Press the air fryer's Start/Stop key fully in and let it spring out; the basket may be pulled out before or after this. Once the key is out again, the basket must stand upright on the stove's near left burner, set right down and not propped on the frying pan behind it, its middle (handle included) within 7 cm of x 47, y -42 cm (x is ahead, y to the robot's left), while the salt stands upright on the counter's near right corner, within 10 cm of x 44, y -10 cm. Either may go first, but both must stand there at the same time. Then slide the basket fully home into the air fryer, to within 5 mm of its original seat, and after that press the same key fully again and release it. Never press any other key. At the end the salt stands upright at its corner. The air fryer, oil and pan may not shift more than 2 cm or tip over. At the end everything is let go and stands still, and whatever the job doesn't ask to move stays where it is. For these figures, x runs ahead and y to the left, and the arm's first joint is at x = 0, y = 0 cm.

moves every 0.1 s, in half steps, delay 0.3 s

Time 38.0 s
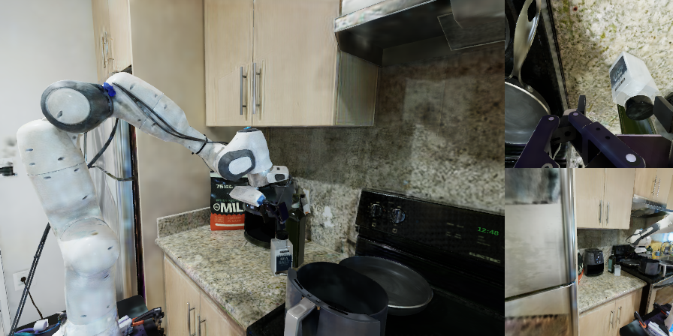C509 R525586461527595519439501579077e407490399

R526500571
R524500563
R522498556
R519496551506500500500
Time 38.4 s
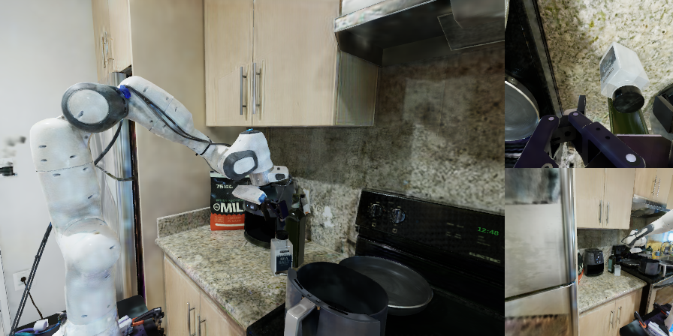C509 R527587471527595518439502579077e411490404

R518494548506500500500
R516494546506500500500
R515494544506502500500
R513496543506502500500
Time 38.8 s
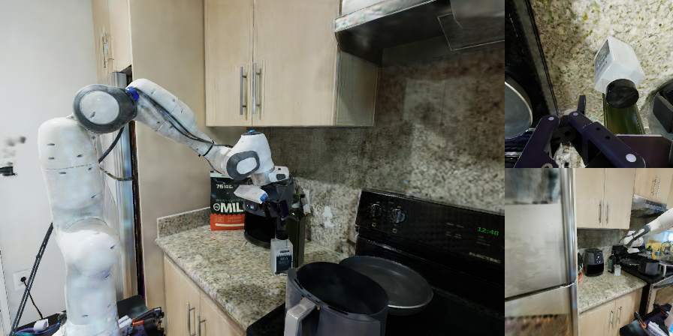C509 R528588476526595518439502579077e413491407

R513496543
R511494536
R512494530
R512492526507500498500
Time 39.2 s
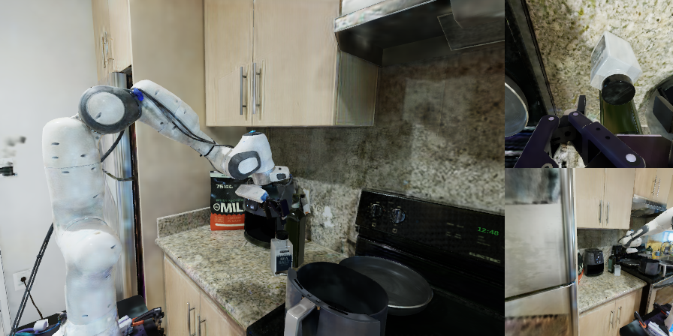C509 R529588478526595518440501580077e414491408

R510492524507500498500
R510492524507500498500
R510492524507500498500
R509494519
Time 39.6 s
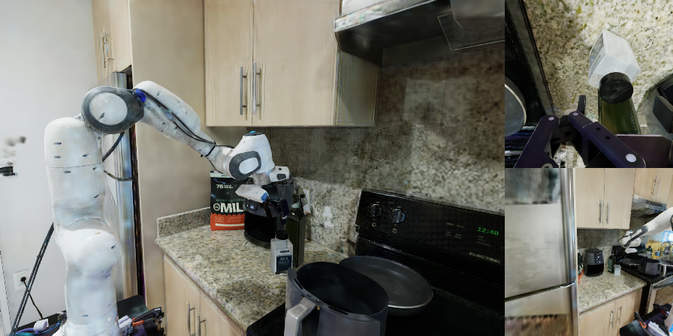C509 R529589479526595518440501580077e415492409

R507496512
R507498504
R504500499
R503500497
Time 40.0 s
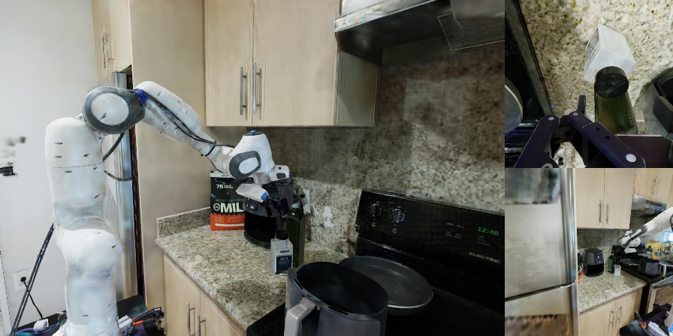C509 R530588482527594521440500580077e415492410

hold
hold
hold
hold
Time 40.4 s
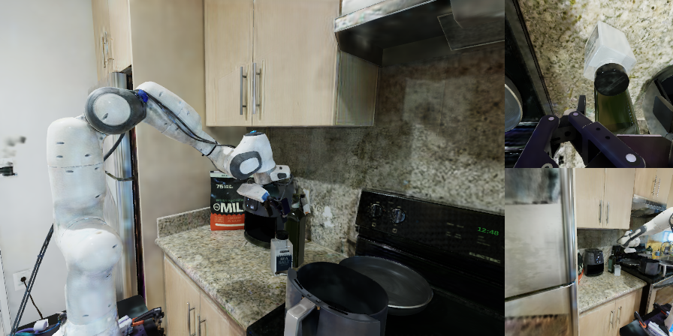C509 R530588482527594521440499580077e416492410

hold
R505526505
R511550511
R511550511
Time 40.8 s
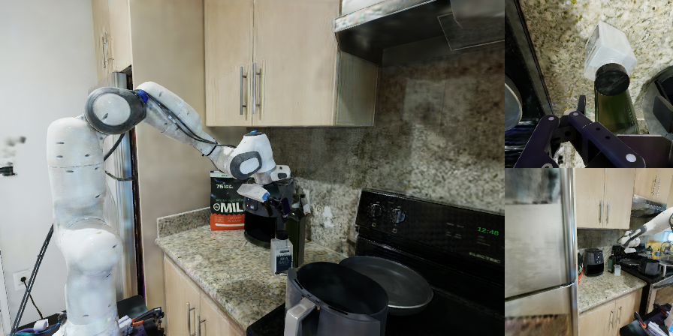C509 R530588482527594521440500580077e416492411

R515560512
R515558512
R516552511
R514546510
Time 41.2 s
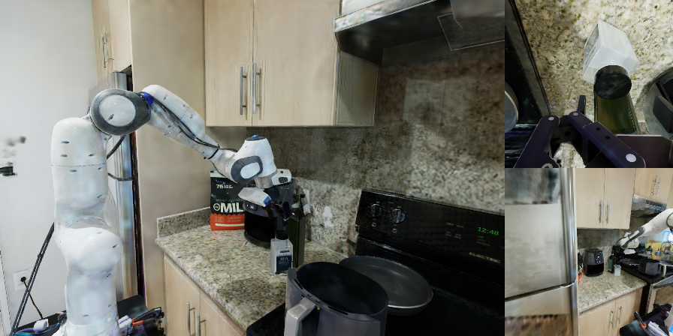C509 R532594484527594521440500580077e419493413

R510530509
R508522508
R508518508
R506518508
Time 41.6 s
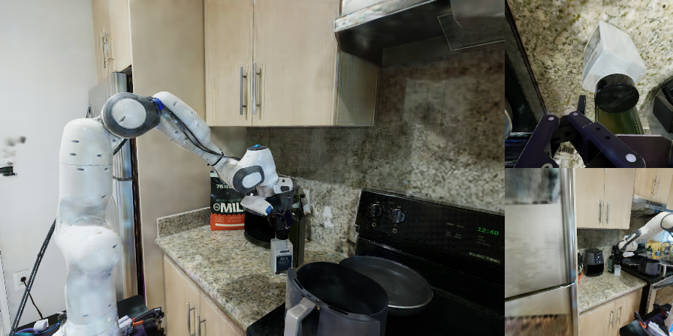C509 R534601485527594521440500580077e422494417

R506520508
R506520510
R508520510
R506518510
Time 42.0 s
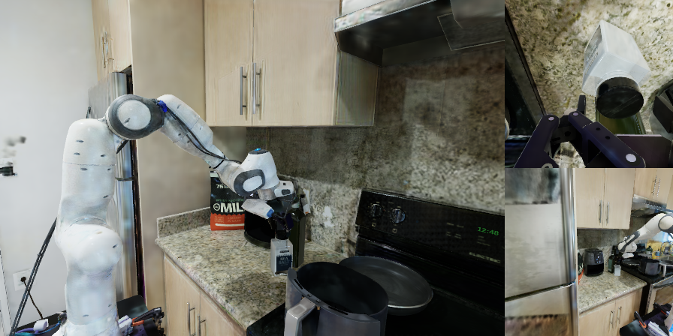C509 R535603485527594521440500580077e424495419

R504512509
R502508509
R500502508
R500500506
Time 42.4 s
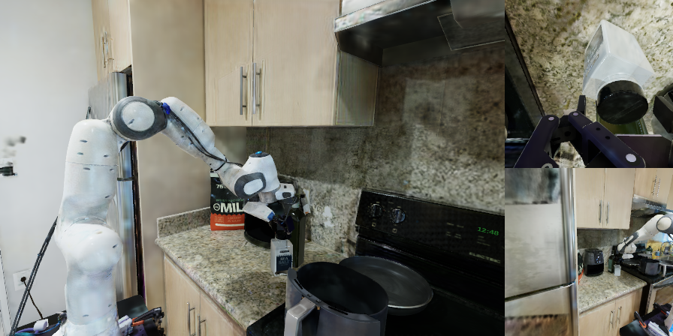C509 R535606486527594521440500580077e425496421

R498500506
R498502506
R499502504
hold
hold
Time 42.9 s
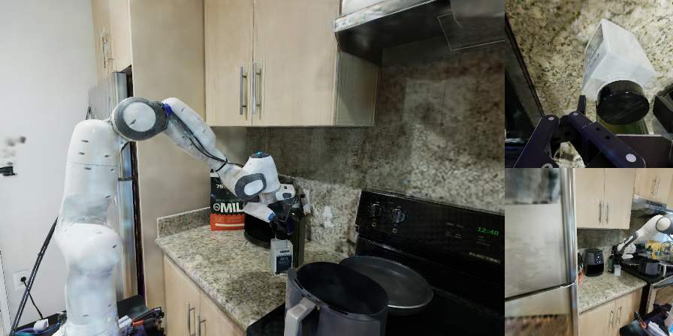C509 R535606486527594521440500580077e425496421

R503500497
hold
hold
hold
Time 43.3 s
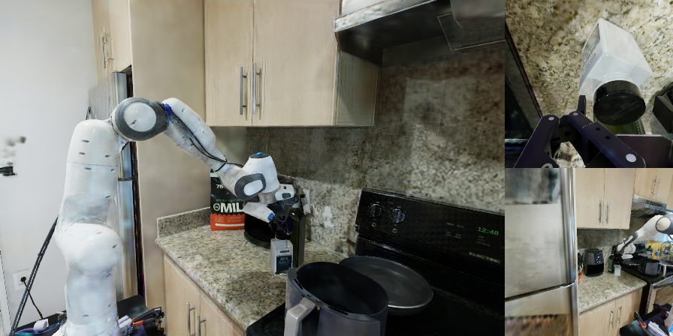C509 R535606487527594521440500580077e425496421

hold
hold
R500500500498500499460
R500500500498500499460
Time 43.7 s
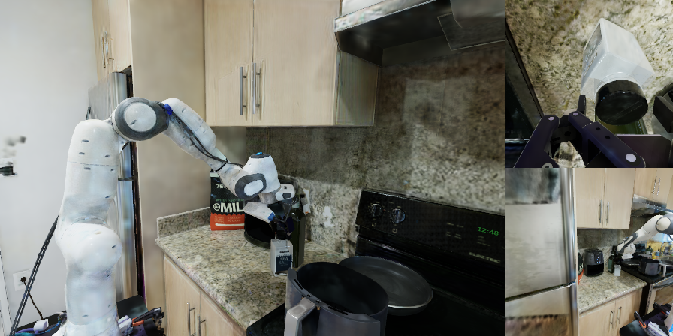C509 R536606487527594521440500580077e426496421

R500500500498500499460
R500500500498500499460
R498502499498500501460
R498502499498500501460
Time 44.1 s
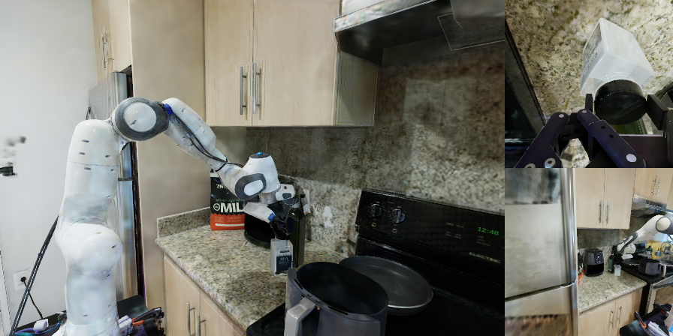C509 R536606487527594521440500580055e426496421

R498500499499500502460
hold
hold
hold
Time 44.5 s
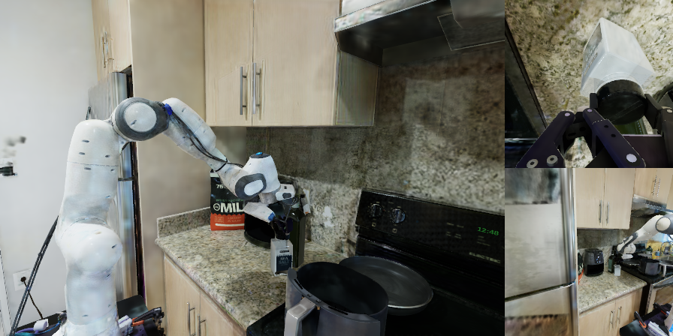C509 R536606487527594521440500580054e426497421

hold
hold
hold
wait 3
R491480489
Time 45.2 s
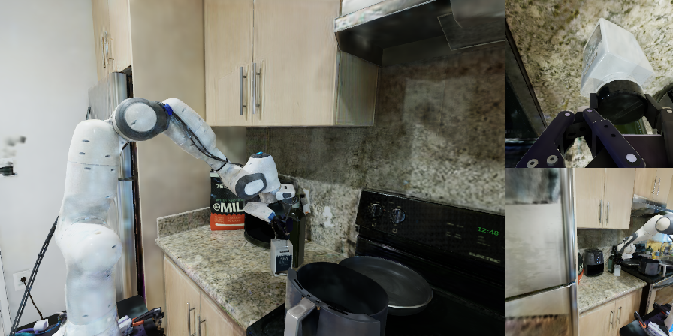C509 R536606487527594521439500580054e426497421

R483458479
R464458457
R447460436
R442462432
R432464423504500495490
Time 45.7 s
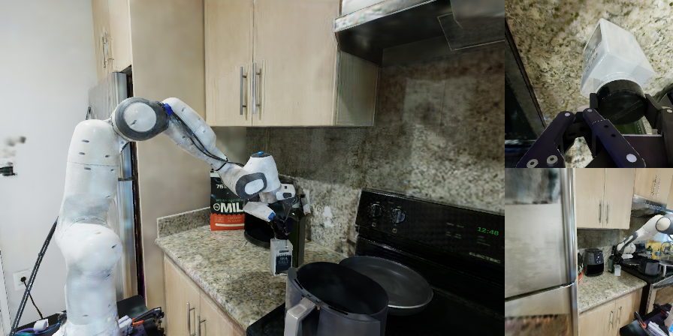C509 R534606486525595520439500579054e425496420

R424464421505500495490
R430466429506500493490
R428466428507502491490
R427468426507502491490
